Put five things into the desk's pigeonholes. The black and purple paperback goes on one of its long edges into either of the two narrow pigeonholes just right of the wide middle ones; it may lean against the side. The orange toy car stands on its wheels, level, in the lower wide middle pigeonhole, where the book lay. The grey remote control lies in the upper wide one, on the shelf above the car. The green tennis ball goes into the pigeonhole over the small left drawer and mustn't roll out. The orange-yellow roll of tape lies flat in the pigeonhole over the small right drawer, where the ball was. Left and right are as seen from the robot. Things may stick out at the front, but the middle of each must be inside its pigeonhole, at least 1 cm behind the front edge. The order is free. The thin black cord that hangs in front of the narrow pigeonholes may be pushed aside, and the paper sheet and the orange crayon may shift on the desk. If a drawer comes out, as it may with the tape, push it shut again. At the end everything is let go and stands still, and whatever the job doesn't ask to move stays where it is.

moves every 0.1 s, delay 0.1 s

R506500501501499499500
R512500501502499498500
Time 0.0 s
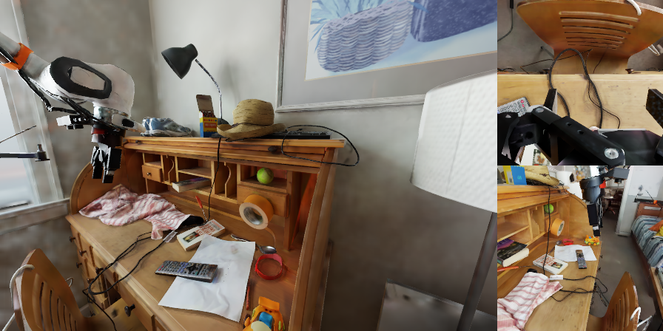C511 R384539362488597477415502553088e333432282

R527500502504498496500
R541500502506496494500
R543500501506496493500
R547500501506495493500
R549500502506495492500
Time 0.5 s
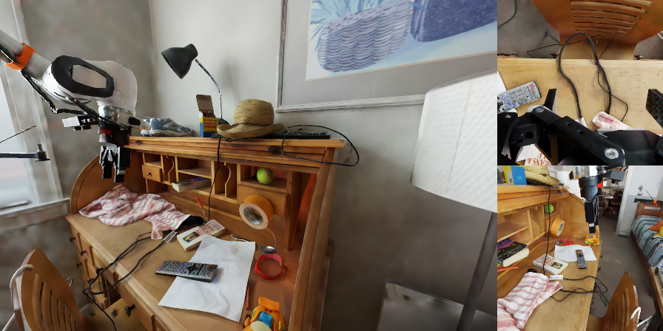C511 R393539364493598483414502551088e334432282

R553500503507494491500
R544500502505495493500
R544499502506496493500
R547499504508495493500
R552498505509495492500
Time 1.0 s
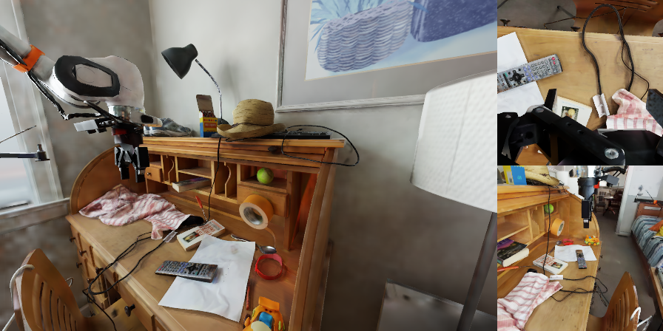C511 R409539365501600492412505548088e336433282

R543498502507496493500
R543499502508496493500
R545499504510496493500
R550499505512496493500
R537500503509497495500
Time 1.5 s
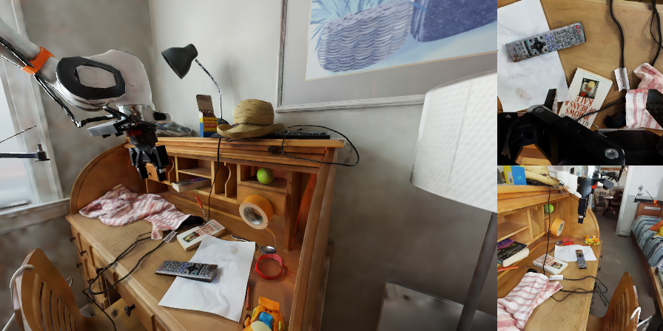C511 R425538367511599504411508545088e339433283

R538500503511497496500
R540499506513496495500
R546499507516496495500
R551499505517497494500
R553500504517497493500
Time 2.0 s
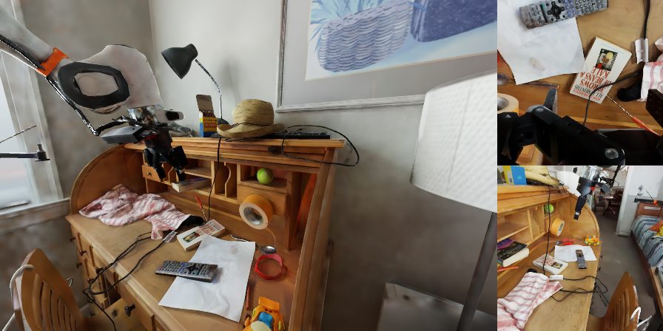C511 R440538368516596521410506543088e343434285

R550500505516498493500
R551499506517498492500
R552498508518499491500
R547498507515499492500
R549498506516500491500
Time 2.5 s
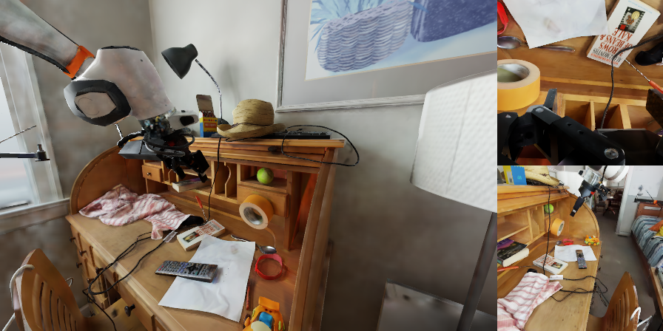C511 R456538370523587543410503543088e349435289

R552497506518502489500
R543497506515502490500
R545498505515503489500
R547497507517504488500
R551496508520505486500
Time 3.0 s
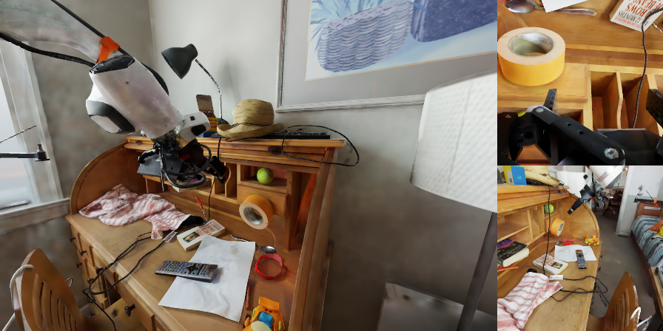C511 R470538371533573560412502547088e356438294

R555497507522506485500
R543498506515504489500
R541497506514503490500
R538495508514503490500
R535493509515502490500
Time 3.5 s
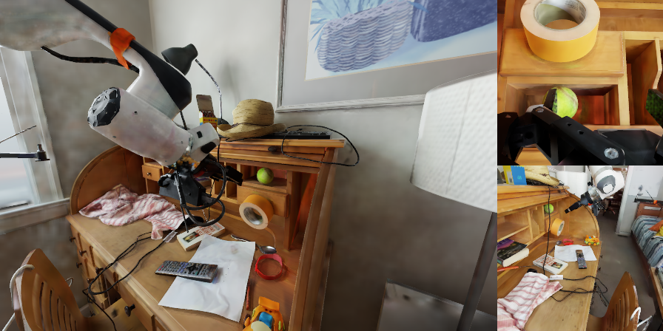C511 R485538372546553571416501554088e364442297

R527495506510502492500
R525496504509501493500
R523495504508501494500
R521494504508501494500
R520496502507502494500
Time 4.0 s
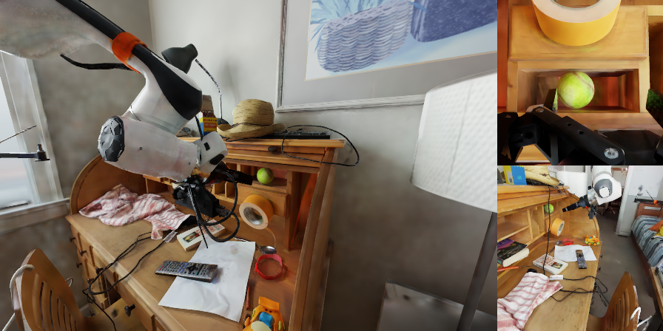C511 R492537374552540576417500556088e369445299

R519496502506502494500
R516496501505501495500
R515496501505501495500
R516496501506501495500
R514496501505501496500
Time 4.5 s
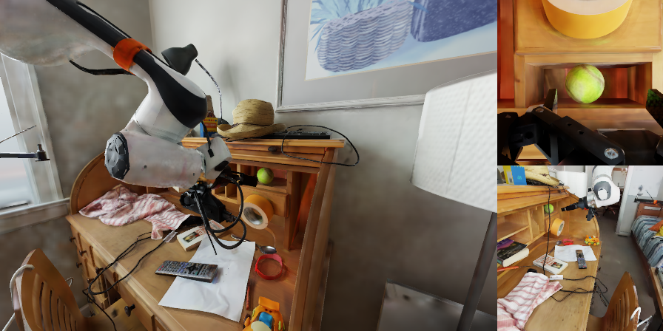C511 R496537375555532577419499558088e372447300

R512497500503500496500
R510497500502500497500
R508496500501500497500
R507495500501500497500
R506495500
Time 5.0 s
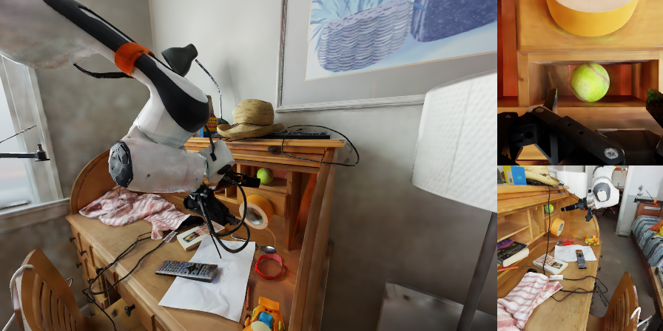C511 R498537375555530578419499558088e373448300

R505497500
R504499499
R502500500
hold
hold
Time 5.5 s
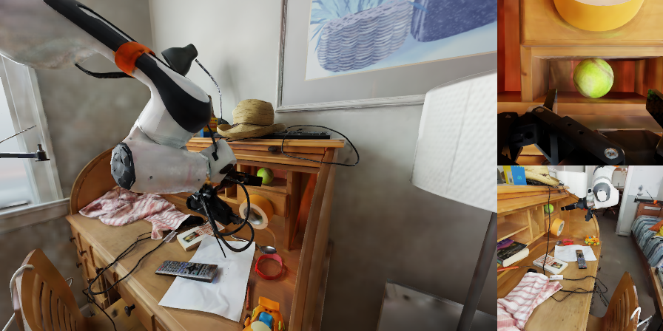C511 R500536375556528578419500558088e374449300

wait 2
R501501504
R503501507501500500500
R510504517503500499500
R516507527504500498500
R522511536504500497500
R525513541504500497500
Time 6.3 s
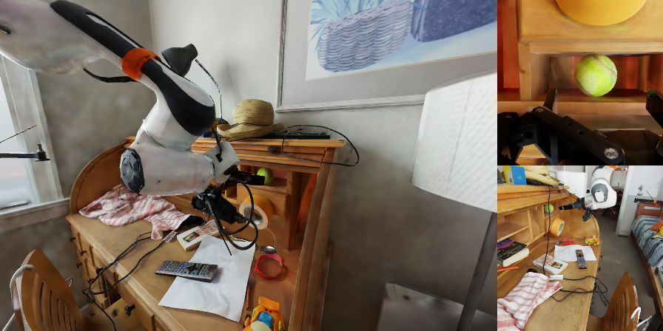C511 R503536378557524579419500559088e376451302

R521512534503500497500
R521510531503500498500
R520507527502500498500
R517504522
R515502521501500499500
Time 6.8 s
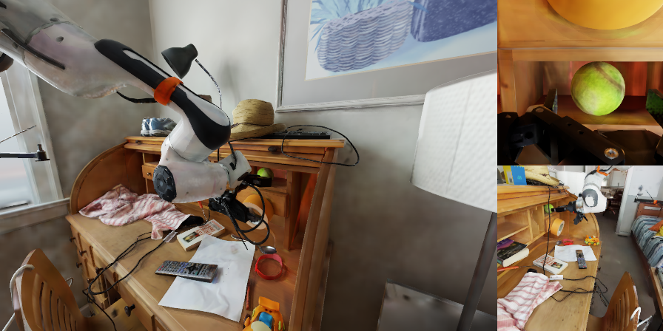C511 R510539389558519580419500559088e383460308

R513502519501500499500
R511502517
R508503512
R506503511
R506503510
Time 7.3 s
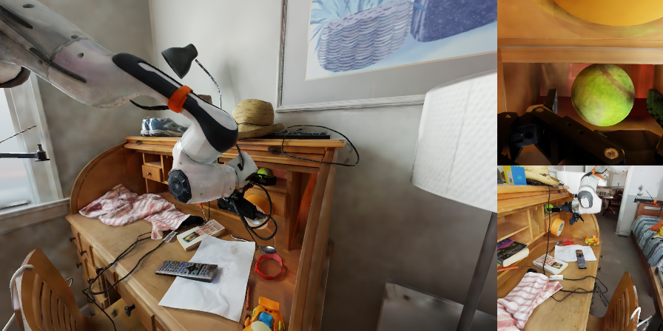C511 R513539395557516580419501558088e386464311

R506502510500501501500
R506503510
R505503509
R505504508
R503503506
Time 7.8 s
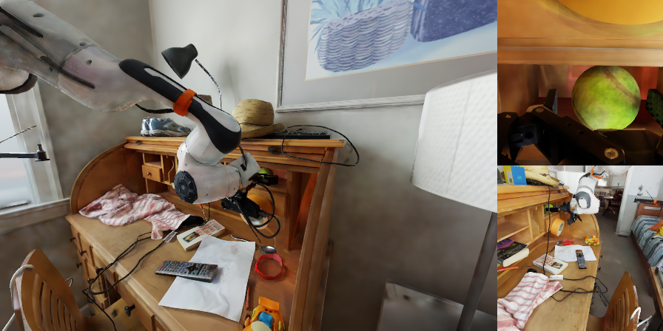C511 R515539397557514581418501558088e387467312

R502503505
R501502504
R500502503
R500502502
R499503502
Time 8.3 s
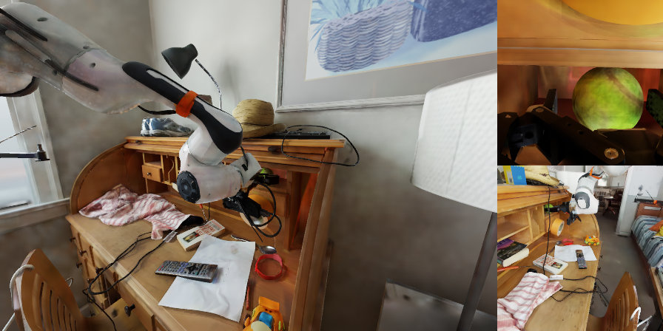C511 R516540398557514581418502558088e388468312

R499502502
R499501502
hold
hold
hold
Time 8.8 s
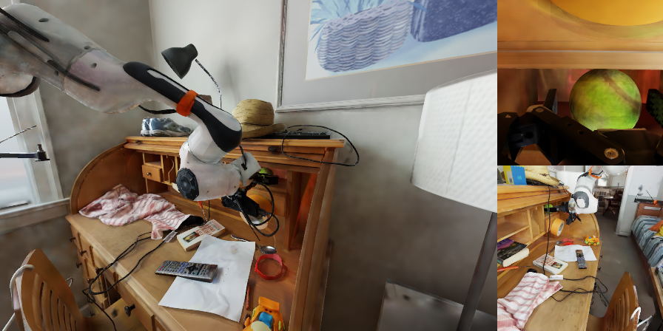C511 R516540399558516580419500559088e387468313

hold
R500501499500499500460
R500501499500499500460
R500500499500499500460
R500500499500499499460
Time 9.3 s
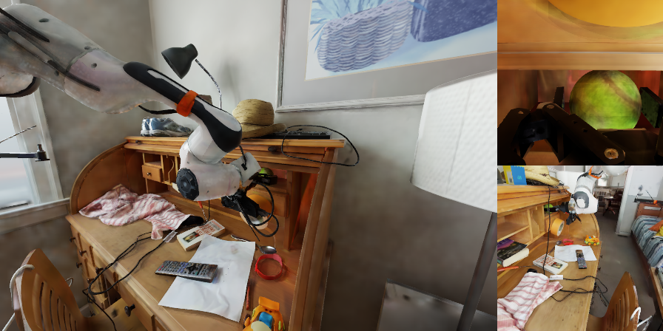C511 R516540399558516580419500559070e387468313

R500500499500499499460
R500499500500499499460
R500499500500499499460
hold
hold
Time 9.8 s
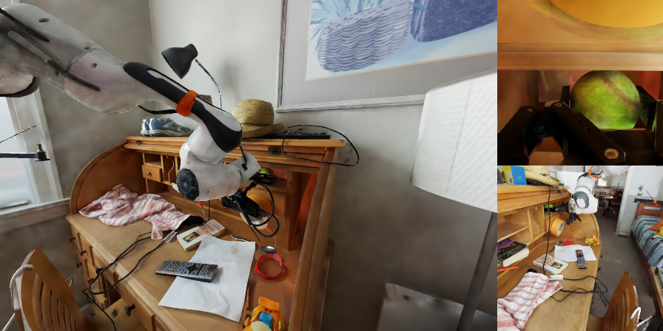C511 R516540399558516580419500559064e387468313

hold
hold
R497500497
R495500494
R488500484
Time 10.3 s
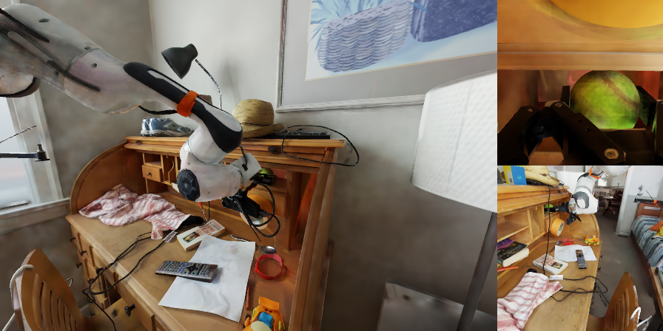C511 R516540399558516580419500558064e388468312

R481500475
R470500466
R461500458497501501490
R463500464497501502490
R454501469494500503490
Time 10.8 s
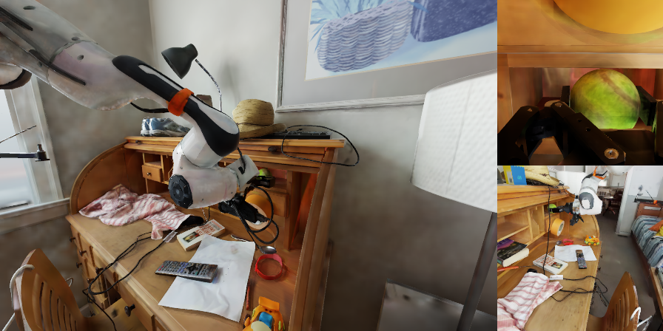C511 R513541392557515581418500558064e386464310

R447500476492498503490
R452497482492498503490
R447497487490497504490
R443499492487497505490
R442500494485496506490
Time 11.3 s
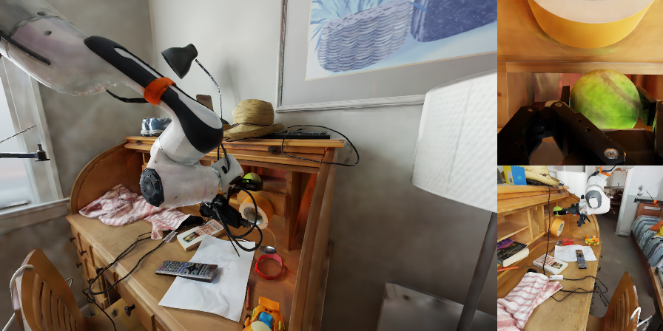C511 R501543386554524581417502555064e379455306

R438501497484496507490
R437501498484496508490
R437501498483497508490
R436502498483497508490
R436502497483497508490
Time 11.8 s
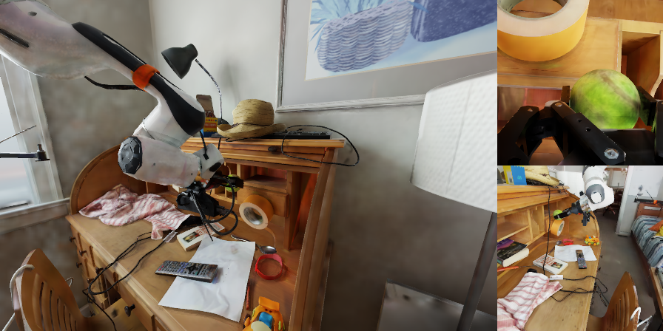C511 R483546388546544577413507549064e370448305

R437502497483497508490
R438502496483497508490
R438502495483497508490
R439502494483497507490
R439502494483497507490
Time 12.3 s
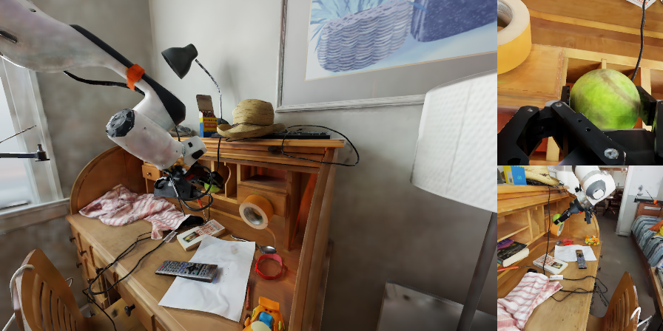C511 R464549391536564568409508540064e361443304

R439502493483497507490
R440502493484498507490
R440501493484498506490
R441501493484499506490
R442500492485499505490
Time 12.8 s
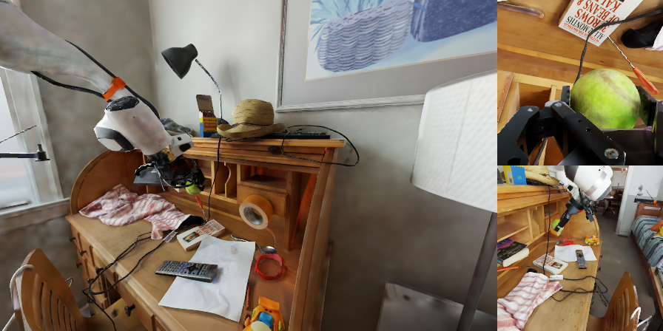C511 R445553393524580554405508531064e354440302

R444498494487501505490
R444497497489502505490
R446496499490503505490
R447494504493505505490
R449492508495507504490
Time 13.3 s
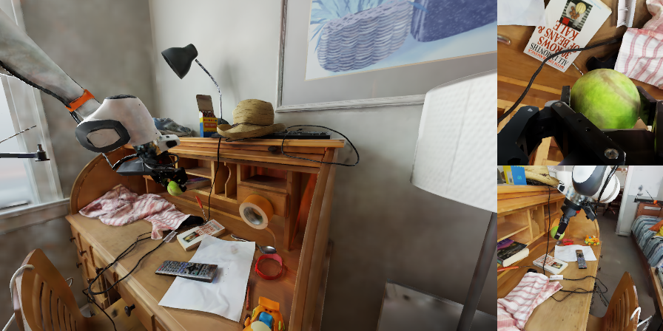C511 R426555396519590538404508528064e348437299

R450491511496508503490
R451490514498510502490
R452489518500512501490
R453488520501514501490
R463489513502511501490
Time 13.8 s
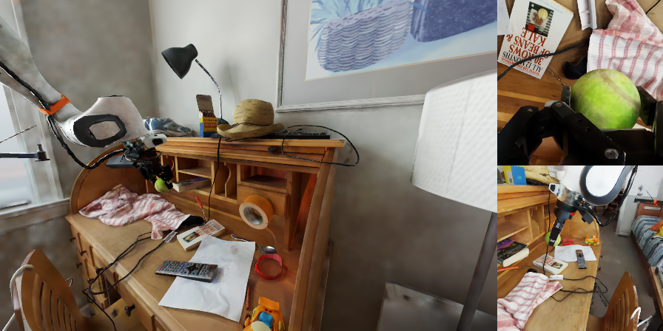C511 R410555403520593531407508536064e345437299

R465488516503511500490
R467487519505512499490
R464485525506513498490
R469486522505511499490
R469485526507509499490
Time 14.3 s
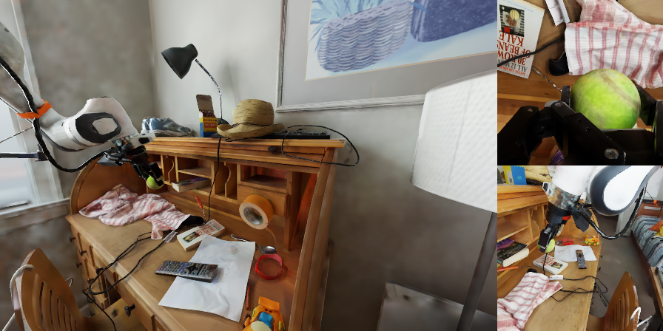C511 R398554411526592530413509549064e342437299

R470486529508509498490
R468487534509509497490
R475490527508506498490
R474492531509504498490
R475492535511503497490
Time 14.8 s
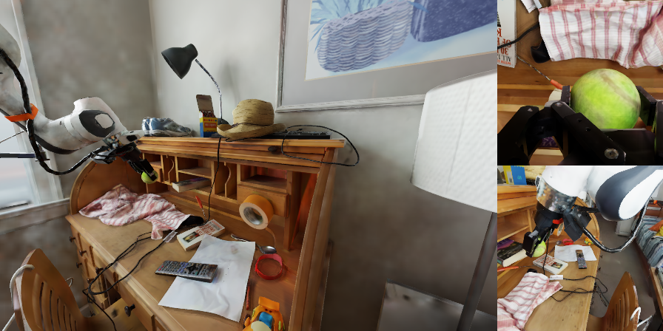C511 R387551420533588534418508557064e341437301

R473491540513502496490
R469492545516500496490
R469492548517498495490
R472492546517497495490
R472492547518496495490
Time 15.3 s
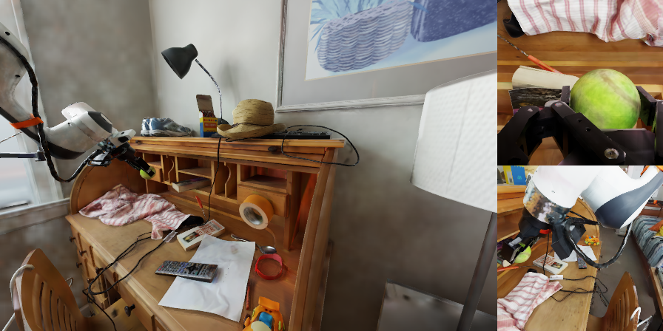C511 R379548432540579547419507558064e340439306

R471491548518494495490
R471491547517494496490
R469492548517494496490
R468492549518493496490
R469492546517494495490
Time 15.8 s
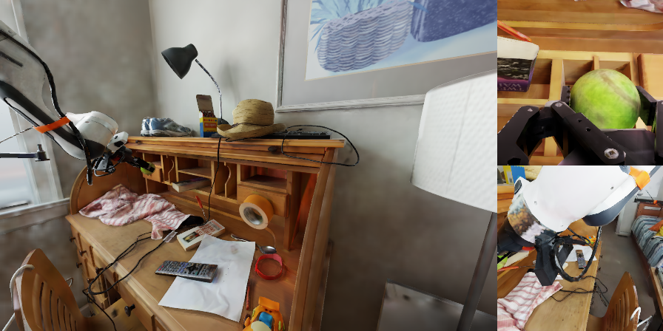C511 R371546447543563565415503553064e339442314

R468492547517494495490
R466492547517494495490
R467493544516494495490
R466494544517494495490
R467495542516494495490
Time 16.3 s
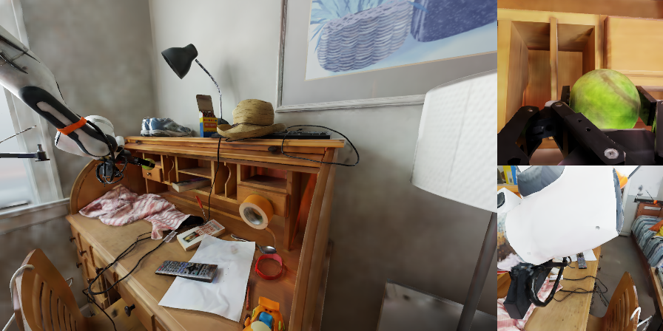C511 R362542463543543580412501547064e336447322

R469496540515494495490
R475498529510495497490
R478498525509496498490
R481498521508496498490
R482497519507496498490
